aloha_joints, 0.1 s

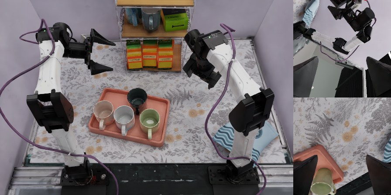R joints 24 110 115 -87 19 63, 343 -179 206, 25 -25 -93, -65 -76 3, 89. L joints 5 111 119 -89 72 -37, 353 170 349, 14 -94 -31, 50 -20 84, 90. Camera -185 26 975, 50 2 -86, 0 -100 -3
[0.095, 1.941, 2.075, -1.551, 1.258, -0.648, 1.00, 0.418, 1.915, 2.001, -1.522, 0.329, 1.102, 0.99]

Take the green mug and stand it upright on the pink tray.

[0.095, 1.941, 2.075, -1.551, 1.258, -0.648, 1.00, 0.389, 1.956, 2.046, -1.547, 0.338, 1.098, 1.00]
